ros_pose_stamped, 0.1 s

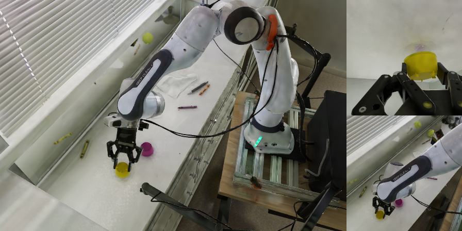R 513 370 47, -3 67 -75, -100 -5 0, 54. Camera 196 800 1004, 16 -60 -78, -96 -27 1
pose: {position: {x: 0.5128, y: 0.3699, z: 0.0472}, orientation: {x: -0.677, y: 0.644, z: 0.258, w: 0.247}}
gripper: {position: 0.0544}

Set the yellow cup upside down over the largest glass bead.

pose: {position: {x: 0.5107, y: 0.3696, z: 0.0475}, orientation: {x: -0.676, y: 0.645, z: 0.259, w: 0.245}}
gripper: {position: 0.0146}
